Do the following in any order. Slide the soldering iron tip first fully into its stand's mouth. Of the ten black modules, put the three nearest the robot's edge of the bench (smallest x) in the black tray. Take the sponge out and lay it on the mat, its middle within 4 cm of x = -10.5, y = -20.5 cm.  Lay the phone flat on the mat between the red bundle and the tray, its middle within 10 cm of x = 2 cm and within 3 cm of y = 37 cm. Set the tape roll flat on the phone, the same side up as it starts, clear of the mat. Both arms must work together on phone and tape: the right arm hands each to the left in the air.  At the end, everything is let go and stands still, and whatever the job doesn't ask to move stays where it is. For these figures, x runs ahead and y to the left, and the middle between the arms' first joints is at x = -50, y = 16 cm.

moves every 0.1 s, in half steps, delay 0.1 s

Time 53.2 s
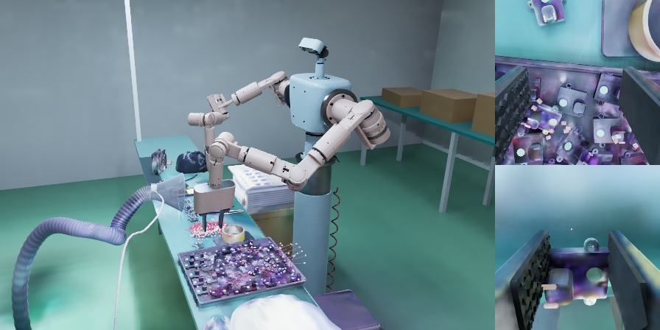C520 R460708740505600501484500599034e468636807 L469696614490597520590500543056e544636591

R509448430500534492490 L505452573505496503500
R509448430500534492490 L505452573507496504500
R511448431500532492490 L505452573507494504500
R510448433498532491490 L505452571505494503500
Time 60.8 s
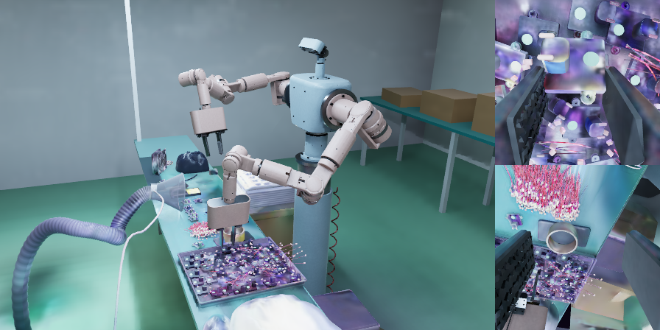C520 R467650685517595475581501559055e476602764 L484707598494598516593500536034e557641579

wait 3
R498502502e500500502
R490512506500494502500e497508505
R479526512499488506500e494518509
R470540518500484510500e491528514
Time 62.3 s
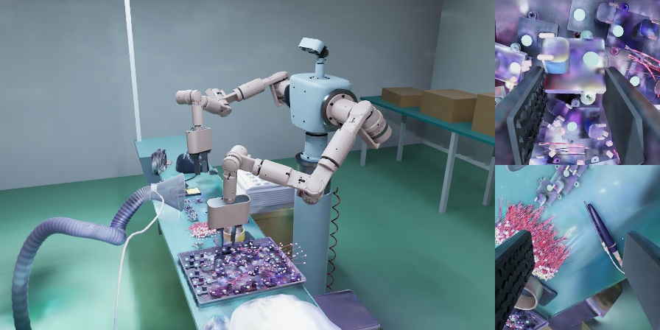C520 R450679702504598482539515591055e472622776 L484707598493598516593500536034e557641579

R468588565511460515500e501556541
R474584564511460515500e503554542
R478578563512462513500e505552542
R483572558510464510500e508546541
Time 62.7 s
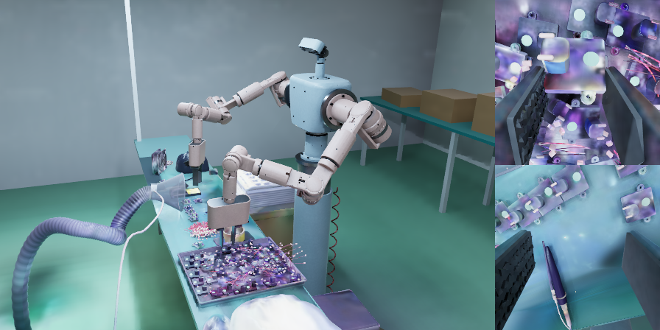C520 R443696715496599490506510599055e472633785 L484707598493598516593500536034e557641579

R489564553510468508500e508542537
R492554547509472508500e507536532
R494542538507476506500e507528526
R496532530507484504500e506520518
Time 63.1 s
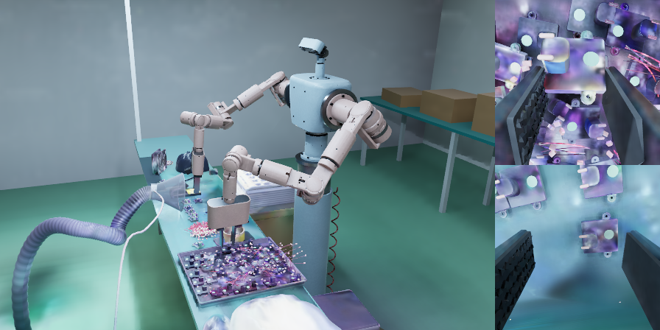C520 R441708725492600495482503598055e473641792 L484707598493598516593500536034e557641579

R499520516503492503500e504512511
R501508506e501504506
hold
hold
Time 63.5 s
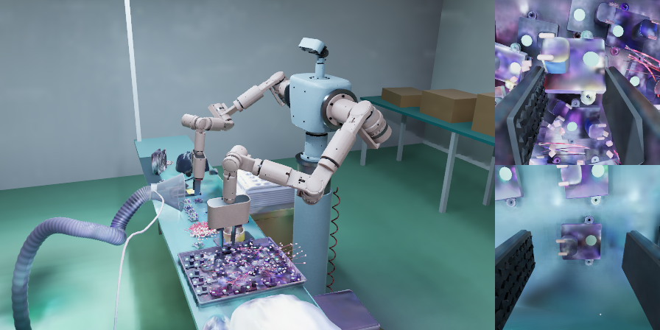C520 R440712728490599497476501597055e474644794 L484707598493598516593500536034e557641579

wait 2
R496512499 L498508500
R496524501 L500514498
R498528502 L500516500
R498528502500498500500 L500516500
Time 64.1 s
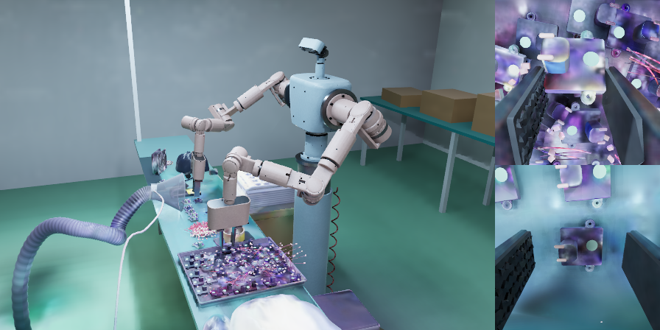C520 R439715728490599496476501597055e474645794 L484708599493598517593500536034e557642579

R498524502 L500512500
R498526502 L500512500
R498528500 L500516500
R500518500 L500512500
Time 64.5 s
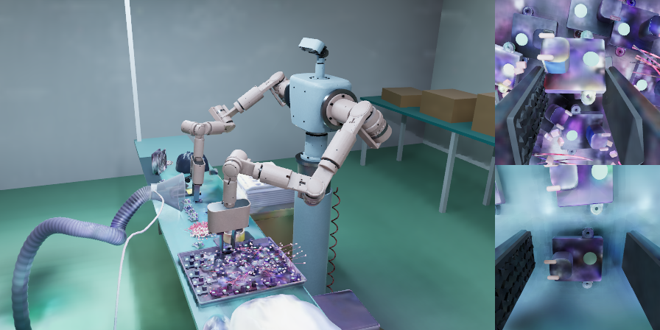C520 R438720729490599496476501597055e476646795 L484711598493598517593500536034e557642579

R500514500 L500508500
R498516500 L500508500
R500514500 L500504500
R500510498
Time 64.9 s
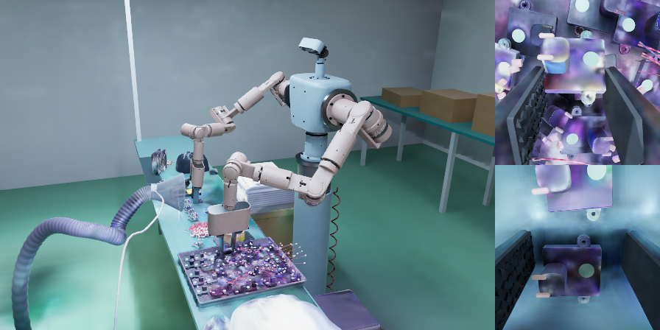C520 R438723729490599497476501597055e476647795 L484713598493598517593500537034e558643579

R500506500
hold
R500500500500500500460 L500500500500502500515
R500500500500500500460 L500500500500502500515
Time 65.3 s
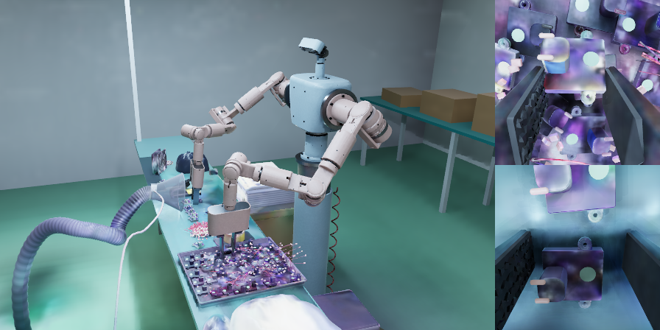C520 R437724729489599497476500597045e476648795 L484713598493598517593500536037e558643579

R502502500500498498467 L500500500500500500508
R502500500500500500467
R500500500500500500467
hold
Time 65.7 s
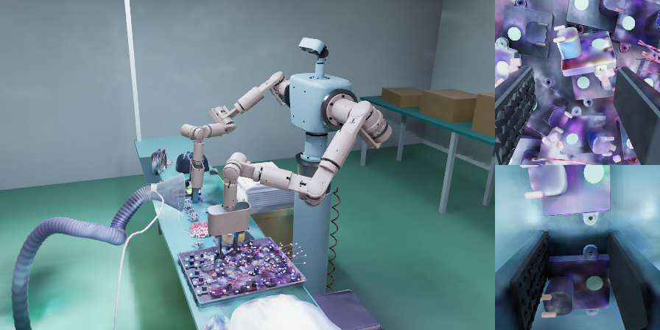C520 R437724730489599497475500597034e476648795 L484713598493598517593500536049e558643579

R500490500 L502490502
R500480500 L502480502
R506462493500502500490 L495464532502496500500
R507448487500504498490 L491450561506494501500
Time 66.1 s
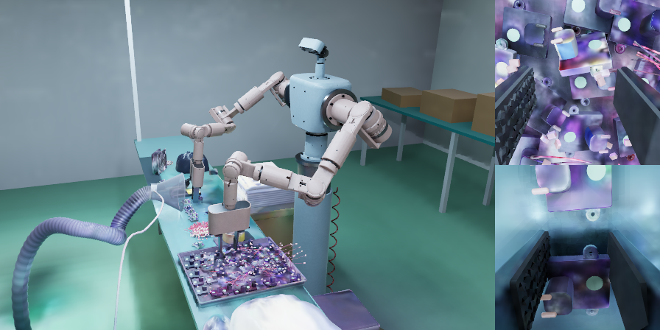C520 R438721729490599497476500597034e476646793 L484710599494598517592500538049e557643580

R516442473501518494490 L487444579507496504507
R525438458502532490490 L489442581505494503507
R531440449501532488490 L489442581505494503500
R532440446501532488490 L489444579507494506500
